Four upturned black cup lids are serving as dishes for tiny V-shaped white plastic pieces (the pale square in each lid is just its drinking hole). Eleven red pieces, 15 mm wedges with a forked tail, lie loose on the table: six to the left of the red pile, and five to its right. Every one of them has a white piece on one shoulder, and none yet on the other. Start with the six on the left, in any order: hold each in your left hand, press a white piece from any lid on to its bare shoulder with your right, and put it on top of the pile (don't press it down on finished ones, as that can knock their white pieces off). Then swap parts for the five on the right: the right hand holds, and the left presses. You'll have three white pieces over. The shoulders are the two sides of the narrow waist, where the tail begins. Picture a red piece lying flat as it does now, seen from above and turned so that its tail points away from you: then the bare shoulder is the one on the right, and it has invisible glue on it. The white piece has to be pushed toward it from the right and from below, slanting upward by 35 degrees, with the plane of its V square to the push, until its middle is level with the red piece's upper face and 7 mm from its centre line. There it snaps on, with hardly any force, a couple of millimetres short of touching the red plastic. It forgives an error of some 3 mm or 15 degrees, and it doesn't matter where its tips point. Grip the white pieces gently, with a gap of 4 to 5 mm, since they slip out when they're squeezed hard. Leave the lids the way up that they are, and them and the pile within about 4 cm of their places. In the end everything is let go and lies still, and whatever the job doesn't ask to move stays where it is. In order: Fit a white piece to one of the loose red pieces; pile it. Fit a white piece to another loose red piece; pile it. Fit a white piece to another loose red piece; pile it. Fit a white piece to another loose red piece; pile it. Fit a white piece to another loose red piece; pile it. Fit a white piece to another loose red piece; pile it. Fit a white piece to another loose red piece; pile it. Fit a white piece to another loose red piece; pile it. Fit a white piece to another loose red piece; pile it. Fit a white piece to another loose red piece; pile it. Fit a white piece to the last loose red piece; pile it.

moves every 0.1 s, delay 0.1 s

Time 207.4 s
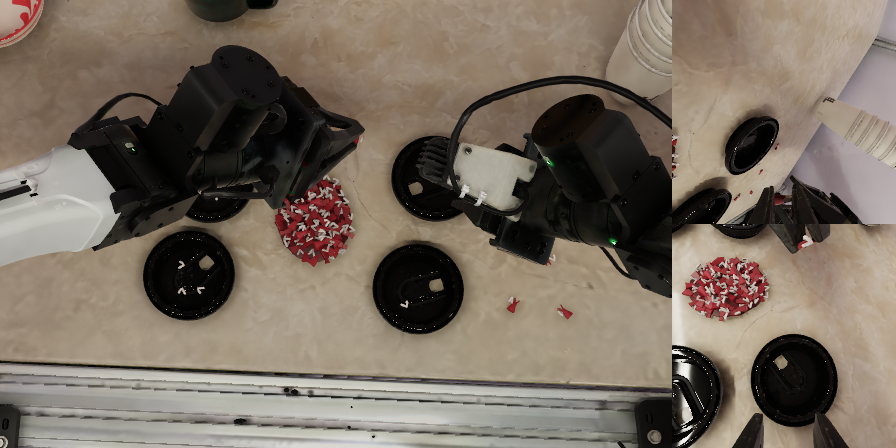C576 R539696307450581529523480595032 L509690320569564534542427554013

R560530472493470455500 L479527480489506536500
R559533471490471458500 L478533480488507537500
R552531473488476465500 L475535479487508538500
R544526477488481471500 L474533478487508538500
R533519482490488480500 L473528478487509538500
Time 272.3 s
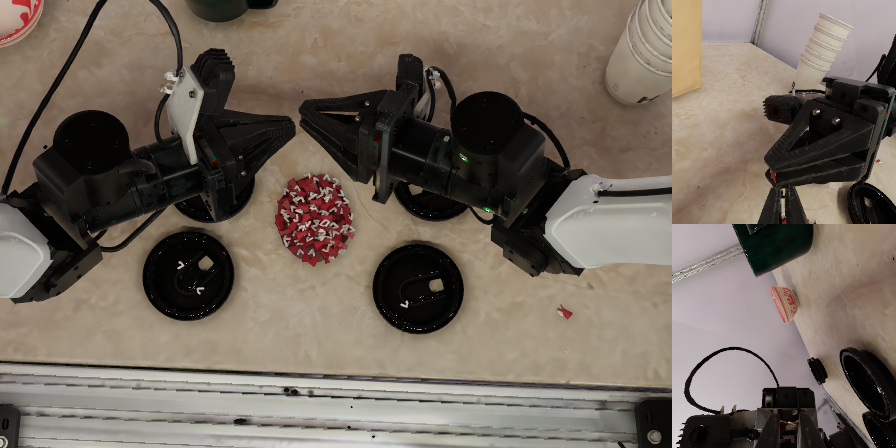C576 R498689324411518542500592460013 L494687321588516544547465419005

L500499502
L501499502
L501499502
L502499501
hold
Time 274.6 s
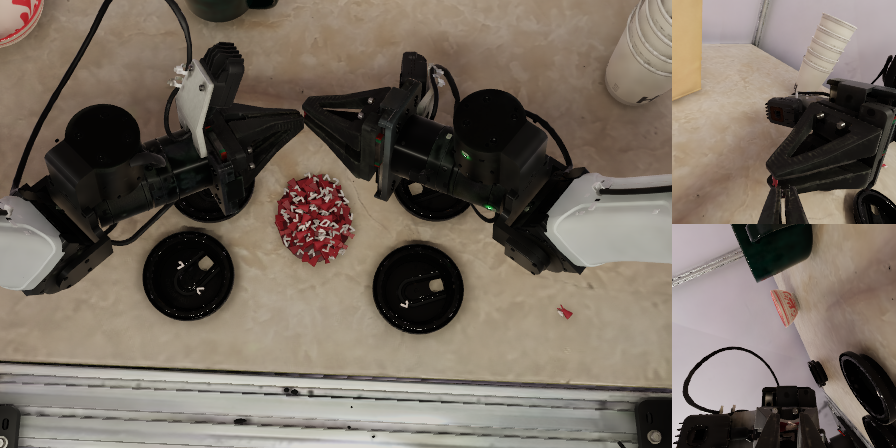C576 R499689325412519544499592460013 L496687323588516545548465419005

R499499498 L501501498
R499499499
hold
hold
hold
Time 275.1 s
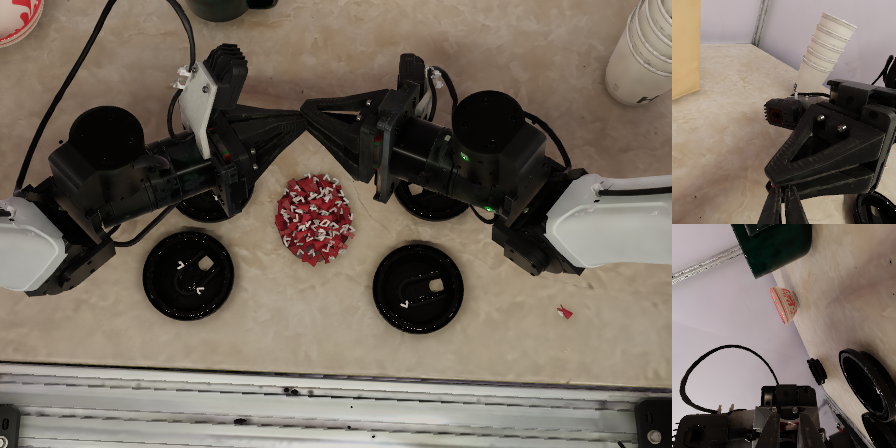C576 R498689325411519543500592460013 L497687323588516545548465419005

L499500500499500500516
L499500500499500500516
L499500500499500500512
hold
hold
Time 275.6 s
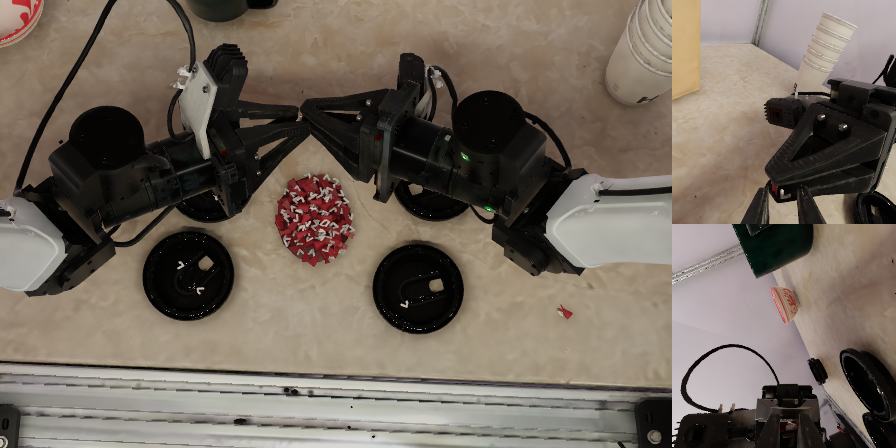C576 R498689325411518543499592460013 L497688322588516545548465419020

hold
L497499499
L494498497
R500501500 L487498492499500502500
R500501500499501499500 L480498486498500504500
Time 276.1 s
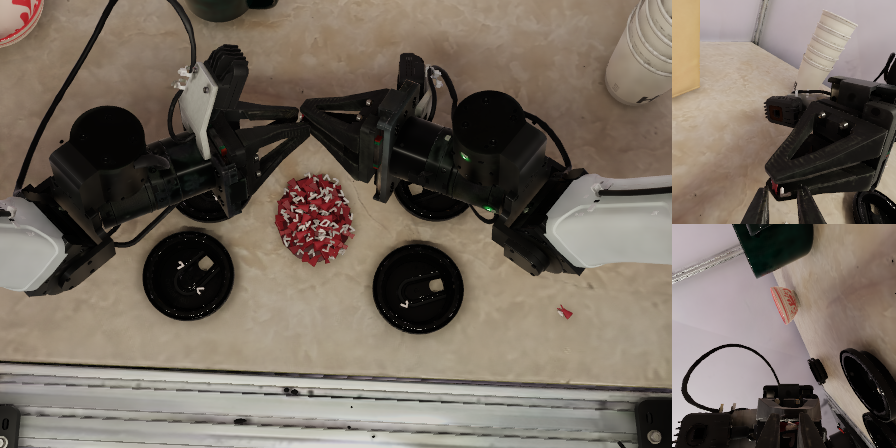C576 R498689325411518543499592460013 L497688322588517544548465419020

R500502498497501496500 L473499481496499509500
R500503496495501492500 L471499480495499513500
R500504491491500487500 L471507478492499521500
R500501488489500483500 L470518476490500527500
R500503485487501480500 L467529474487500532500
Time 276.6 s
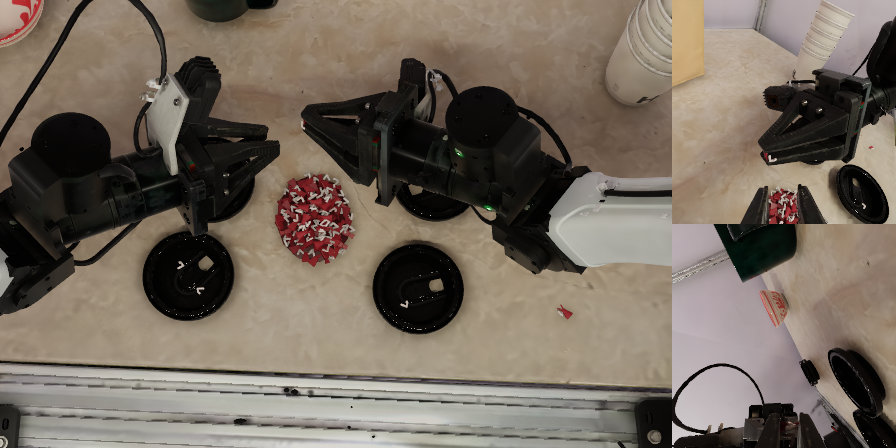C576 R498689323413527541507589454013 L488684315585530543551466421020

R502510483485501476500 L467534473486500535500
R505520482484501472500 L468532473487501536500
R509525480483502470500 L468528472488503537500
R512525480483502469500 L467527470488505537500
R514524478484501468500 L464526469488506537500
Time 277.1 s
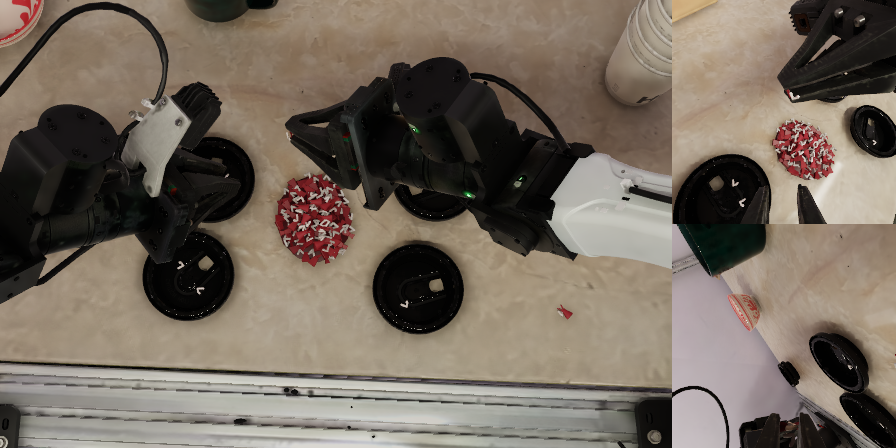C576 R496689319422553534527577442013 L479691307568564536562476425020

R515521478485501468500 L462524468488507537500
R516522477485501468500 L461522467489509537500
R518528476485501466500 L461520468489510537500
R520536475485500463500 L461521468488511538500
R523539474485500462500 L461524469488511537500
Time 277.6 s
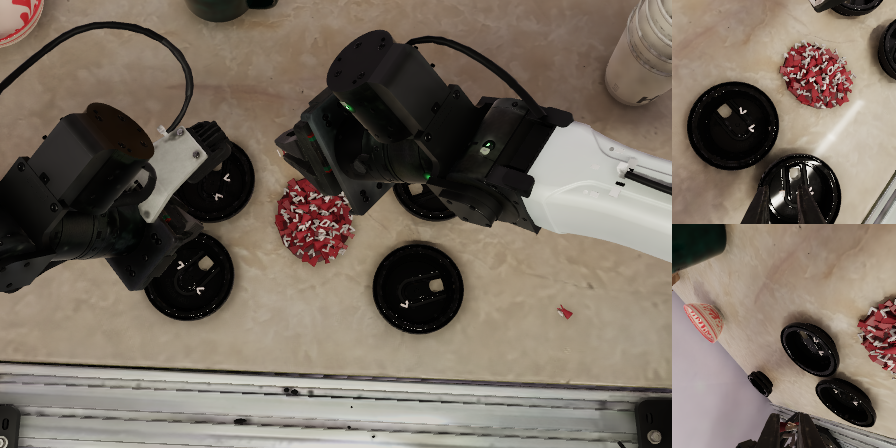C576 R494687314439575525546560434013 L470696298541588521562490422020

R525536474486500462500 L462524470488511535500
R526532474487500462500 L466520475490509528500
R527529474488500462500 L472515481492508523500
R528528475489500463500 L479511488495506516500
R531527475489499464500 L485508492496505512500
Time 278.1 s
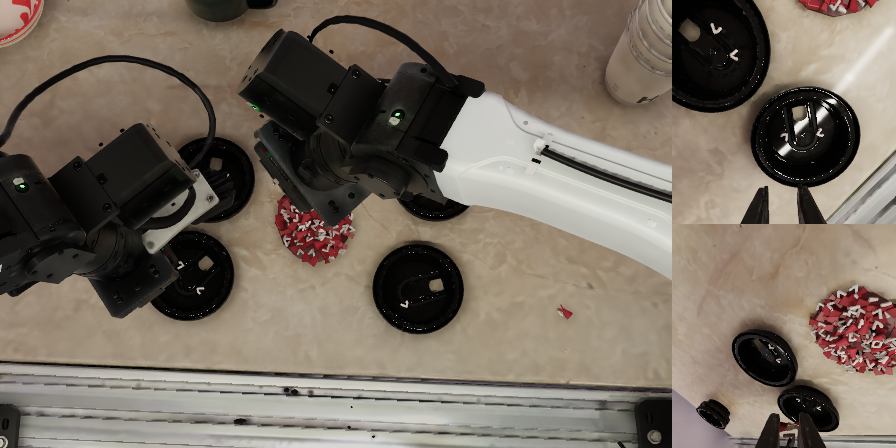C576 R492692309465592514563535430013 L462702291515598508556498417020

R533529478491500467500 L489507495498504509500
R533531481492501471500 L492506496498503507500
R533534484493501475500 L493504496499503506500
R529535487494501478500 L494503497499503505500
R525531489495502482500 L494502497499503505500
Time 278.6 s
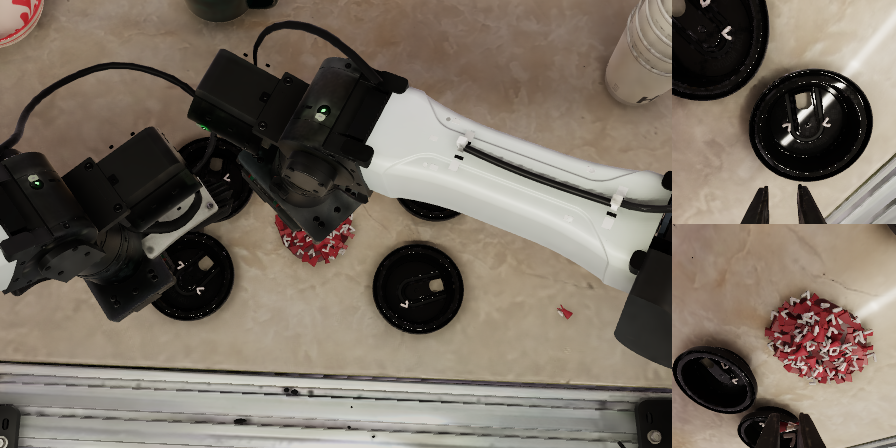C576 R496700305486599506570514430013 L460704290512599507556499417020

R521526491496502485500 L494502497499503505500
R519519492497501487500 L494502497499503505500
R518515492497501489500 L495502497499503504500
R518514492498501489500 L496501498499502503500
R517513492498501489500 L498500499
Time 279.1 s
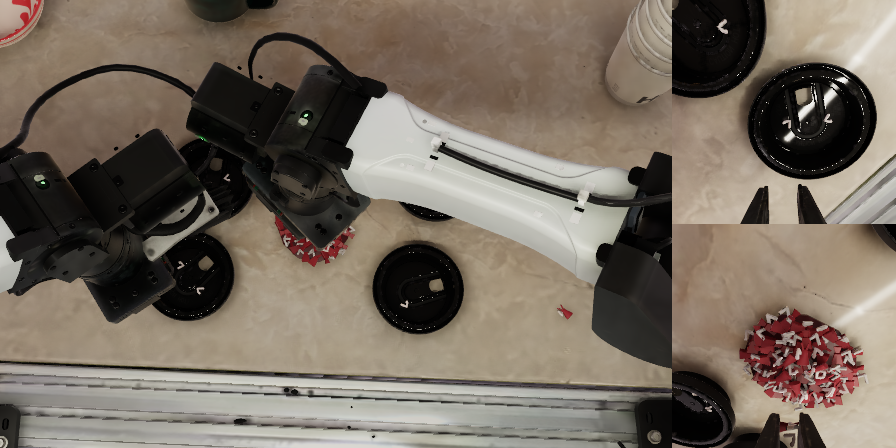C576 R497704305490599504570510429013 L459704289508599506554500416020

R517513492498501489500
R517513492498501489500
R517512492498501490500
R517510493498501490500
R516509493498501491500
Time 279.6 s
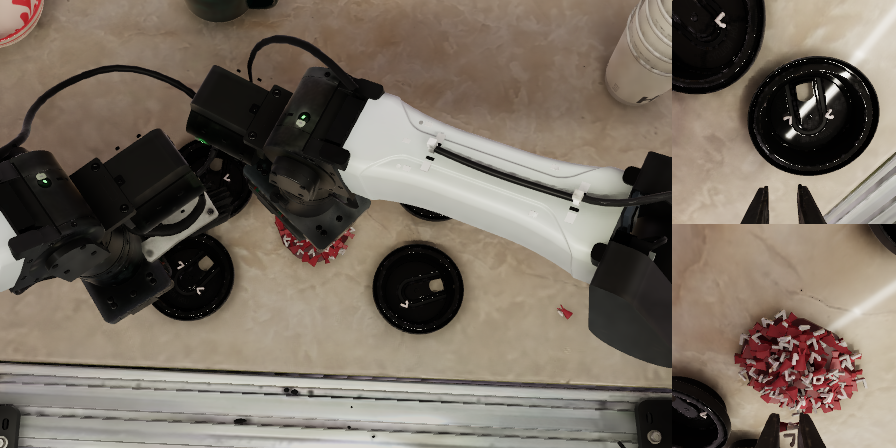C576 R498706304493600504570508429013 L459704289507600506553501415020

R513507494498501492500
R509504496499501495500
R505500498
R501498500
R500498501
